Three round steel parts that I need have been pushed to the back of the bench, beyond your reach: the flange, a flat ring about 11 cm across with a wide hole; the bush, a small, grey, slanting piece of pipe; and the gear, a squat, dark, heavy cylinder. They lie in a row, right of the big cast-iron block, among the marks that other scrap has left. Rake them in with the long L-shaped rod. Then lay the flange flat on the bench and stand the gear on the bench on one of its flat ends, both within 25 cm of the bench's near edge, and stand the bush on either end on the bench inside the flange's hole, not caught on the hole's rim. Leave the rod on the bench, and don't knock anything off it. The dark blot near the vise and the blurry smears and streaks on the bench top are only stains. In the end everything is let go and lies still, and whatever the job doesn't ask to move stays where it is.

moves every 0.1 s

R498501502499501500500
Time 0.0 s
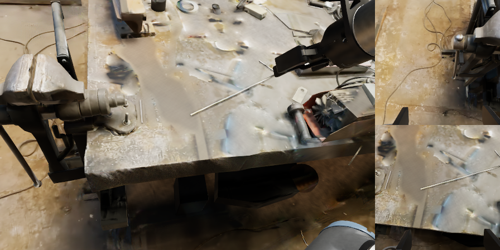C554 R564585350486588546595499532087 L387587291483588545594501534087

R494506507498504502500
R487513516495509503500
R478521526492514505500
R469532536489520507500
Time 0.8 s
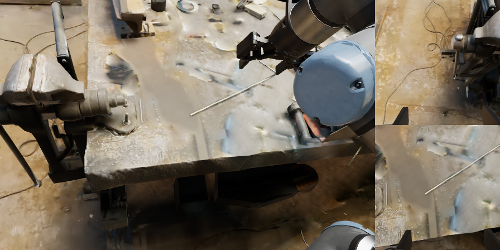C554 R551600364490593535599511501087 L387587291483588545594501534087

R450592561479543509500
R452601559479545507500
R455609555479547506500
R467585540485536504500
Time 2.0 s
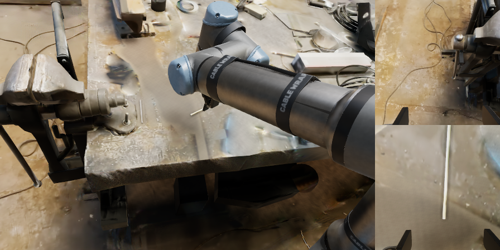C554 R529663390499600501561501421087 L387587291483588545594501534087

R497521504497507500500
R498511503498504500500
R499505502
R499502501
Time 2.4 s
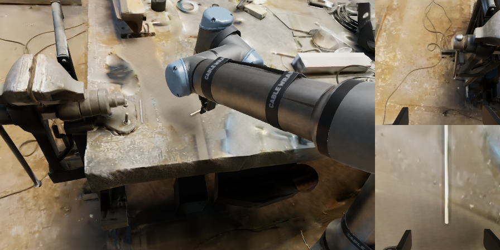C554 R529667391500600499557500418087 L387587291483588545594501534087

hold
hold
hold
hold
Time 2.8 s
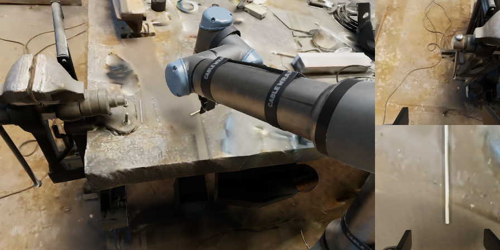C554 R529667391500600499556499417087 L387587291483588545594501534087

R501504500501500500460
R502508500501500500460
R503511500501500500460
R504513500
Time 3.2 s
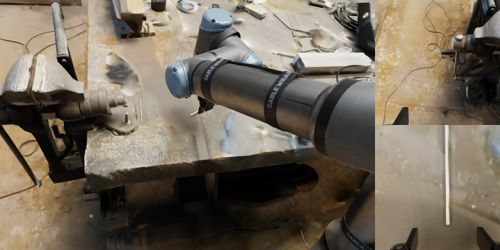C554 R529668391499600500556500417066 L387587291483588545594501534087

R505513500500500500460
R504510500500500500461
R503509500500500500472
R502509500500500500472
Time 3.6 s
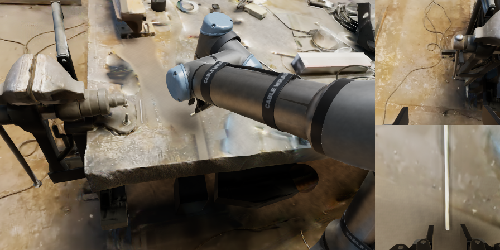C554 R530670391499600500556500417029 L387587291483588545594501534087

R502509499500500500484
R502509499
R502509499
R502508499
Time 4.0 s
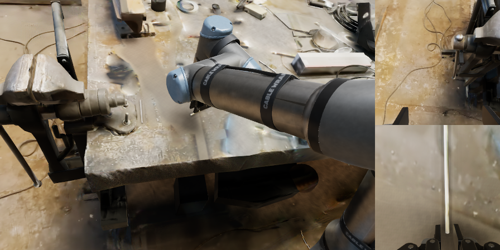C554 R530672391499600500556500417019 L387587291483588545594501534087

R501507499
R501507499
R501506499
R501505500
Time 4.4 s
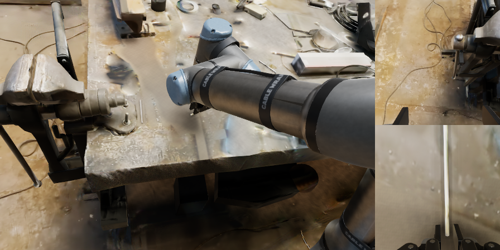C554 R530674391499600500556500417019 L387587291483588545594501534087

R501505500
R501505500
R501505499
R501505499
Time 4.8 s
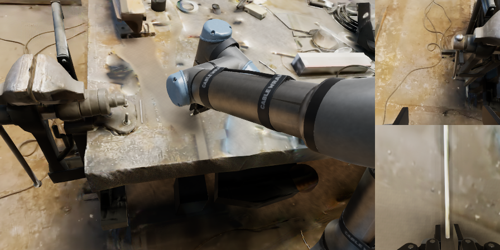C554 R530675391499600500556500417019 L387587291483588545594501534087

R501505499
R500505499
R500505499
R500505499
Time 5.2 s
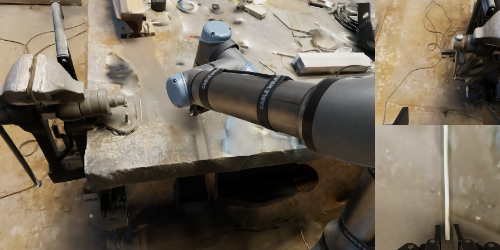C554 R530676391499600500556500417019 L387587291483588545594501534087

R500505499
R500504499
R500503499
R500502499
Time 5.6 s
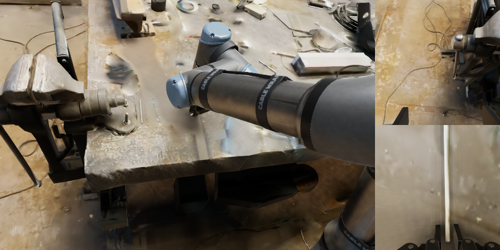C554 R530677391499600500556500417019 L387587291483588545594501534087

hold
hold
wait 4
R500500500500500500480
R500499501500500500480
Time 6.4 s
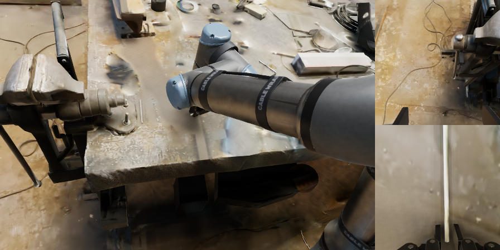C554 R530677391499600500556500417019 L387587291483588545594501534087

R500500501500500500480
R500500501
R500500501500500500493
R500500500500500500494
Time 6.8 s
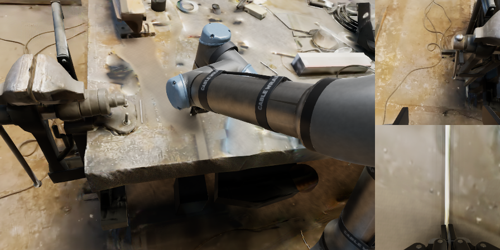C554 R530677391499600500556500417005 L387587291483588545594501534087

R501500500500500500494
R501500500500500500494
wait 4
R500494500
R500488500500500499494
R500483500
R499478501
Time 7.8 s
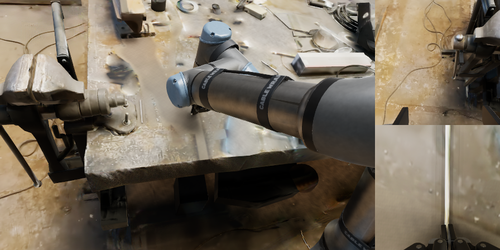C554 R531675391500600499556499417005 L387587291483588545594501534087

R499476501501500499494
R498476501
R498481501
R498487500
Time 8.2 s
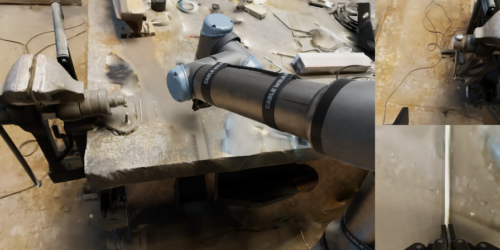C554 R531670391501600500556499417005 L387587291483588545594501534087

R498492500
R498495500
R498497500
R498497501
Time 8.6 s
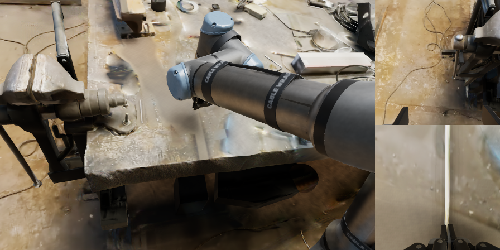C554 R531669391501600500556499417005 L387587291483588545594501534087

R499498501
hold
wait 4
R500500502
R499499508500497500494
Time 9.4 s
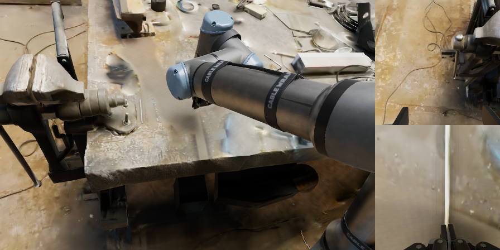C554 R530669391500600500556500417005 L387587291483588545594501534087

R499497518500494500494
R499496530500490500494
R500495543500486500494
R501493556500482500494
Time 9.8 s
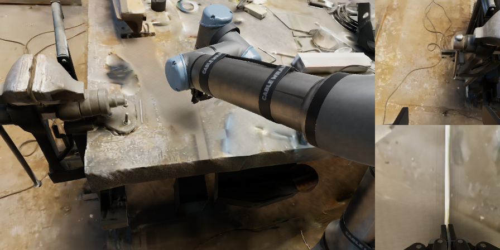C554 R530667397500600501562500422005 L387587291483588545594501534087

R503493567501478500494
R506493577501475500494
R510493584501472500494
R515495590501470500494
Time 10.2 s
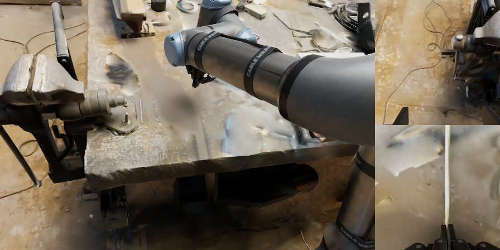C554 R530665415500600502577501436005 L387587291483588545594501534087

R520496593501468500494
R526499594501467500494
R532501593501466499494
R538503591501466499494
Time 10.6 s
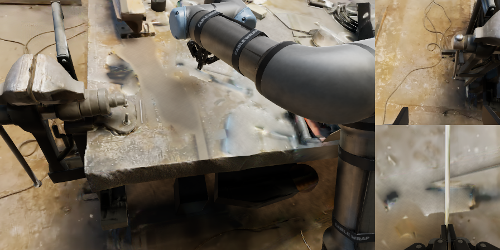C554 R535664438499600503591502459005 L387587291483588545594501534087

R543506587501466499494
R547508581501466499494
R550510575501467499494
R551512567501468499494
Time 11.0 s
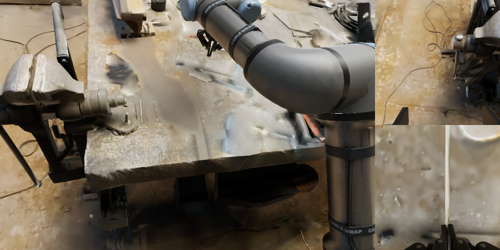C554 R545665458499600504599501486005 L387587291483588545594501534087

R551513559501470499494
R549513550501473499494
R546513542501476499494
R540512533501480500494
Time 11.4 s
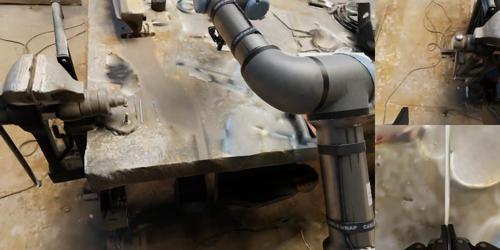C554 R556667471499600505600500510005 L387587291483588545594501534087

R533511525500484500494
R525509517500489500494
R516507511500493500494
R510505506500496500494
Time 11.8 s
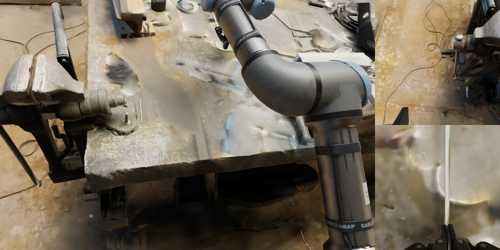C554 R562669476499600505598500520005 L387587291483588545594501534087

R506504503
R503503501
R502503500
R502503500
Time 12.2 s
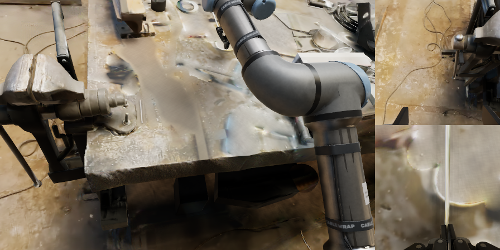C554 R563669477499600505598500522005 L387587291483588545594501534087

R501503500
R501502500
hold
hold
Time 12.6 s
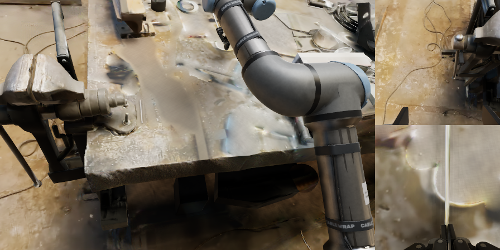C554 R563670477499600505598500522005 L387587291483588545594501534087

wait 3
R496502501499499499494
R491504503498498499494
R492511503496498499494
R492516502494498498494
R495516501494498499494
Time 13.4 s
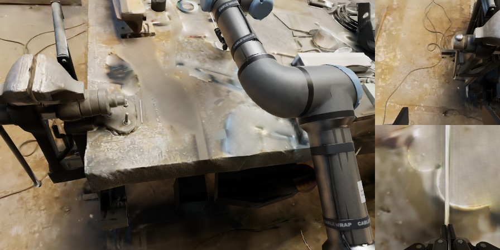C554 R562672477500600502597500523005 L387587291483588545594501534087

R497515496494499499494
R497513491495499499494
R497509485496500499494
R497506481
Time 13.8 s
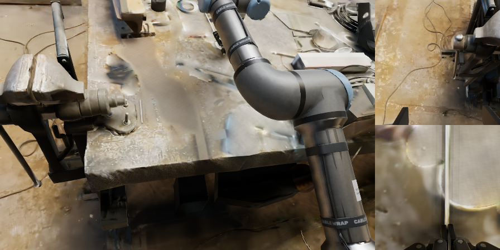C554 R562675476501600497597500523005 L387587291483588545594501534087

R497502481
R498498480
R499498479
R499498477
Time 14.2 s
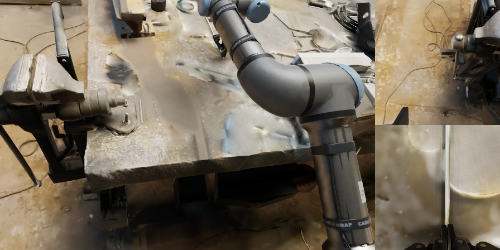C554 R561676471501600496597500523005 L387587291483588545594501534087

R499497482
R501498481
R503498481
R505498479
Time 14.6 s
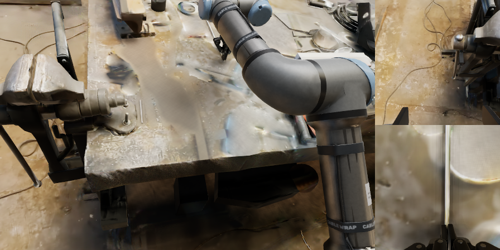C554 R562676466501600496597500523005 L387587291483588545594501534087

R506498477
R507498476
R508498476500499500494
R508498476
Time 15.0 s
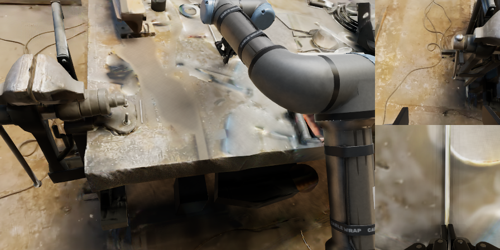C554 R563676461501600496597500523005 L387587291483588545594501534087

R508498480
R508498480
R508498480
R508498479
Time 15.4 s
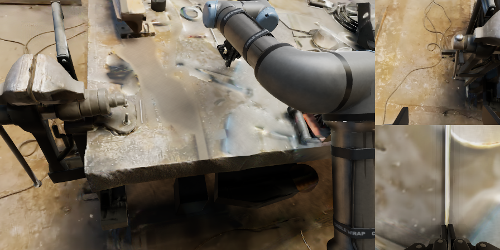C554 R565676456501600496597500524005 L387587291483588545594501534087

R509498478
R509498477
R509498476500499500494
R509498476
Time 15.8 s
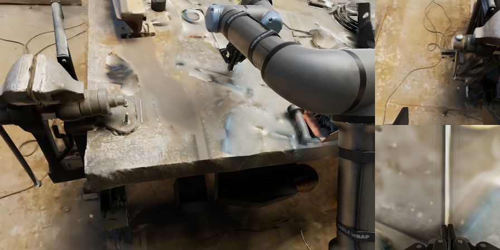C554 R567676451501600496597500524005 L387587291483588545594501534087

R509499476
R509499476
R509499476
R509499476
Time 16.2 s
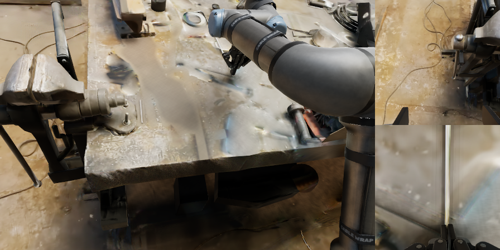C554 R570676445501600496597500525005 L387587291483588545594501534087

R510498476
R510498476499499499494
R510498476
R509498476
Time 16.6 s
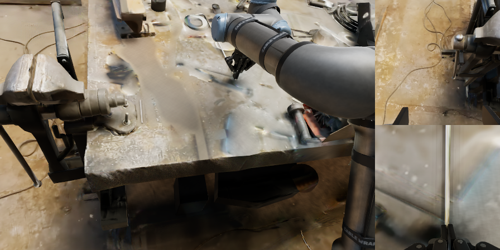C554 R572676440501600495597500525005 L387587291483588545594501534087

R509499477
R509499477
R510499477
R510499476
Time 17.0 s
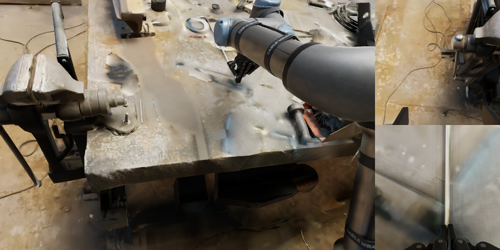C554 R574676434502600495597500526005 L387587291483588545594501534087

R510499476
R510499476
R510499476
R510499476
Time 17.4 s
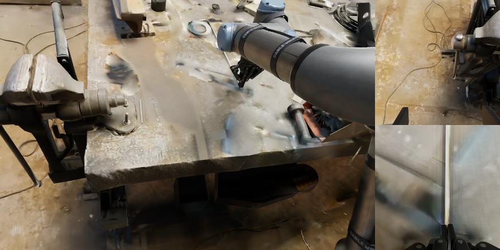C554 R576676429502600495597500526005 L387587291483588545594501534087

R509499476
R509499476
R509499476
R510499476500499500494
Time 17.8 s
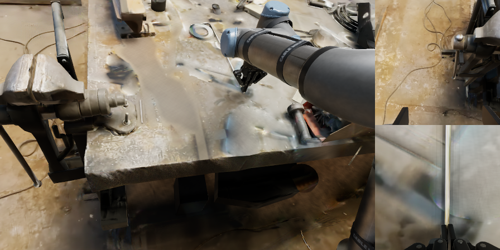C554 R578676423502600495597500526005 L387587291483588545594501534087

R510498476
R510499476
R510499476
R509499476
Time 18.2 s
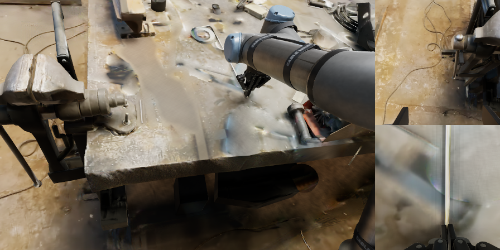C554 R581675417502600495597500526005 L387587291483588545594501534087

R509499476
R509499476
R509499476
R510499476500499500494
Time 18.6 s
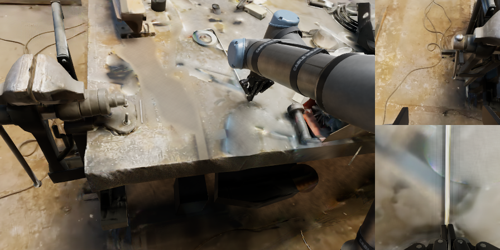C554 R583675412502600495596500526005 L387587291483588545594501534087

R510499476
R510499476
R509499476
R509499476
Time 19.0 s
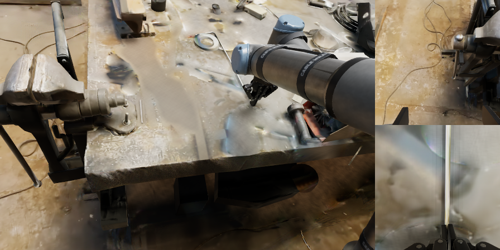C554 R585675406502600495596500527005 L387587291483588545594501534087

R509499476
R509499476
R509499476499499500494
R510499476
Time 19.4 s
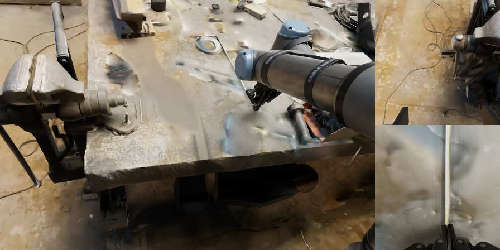C554 R587675401502600494596500527005 L387587291483588545594501534087

R510499476
R510500476
R509500476
R509500476
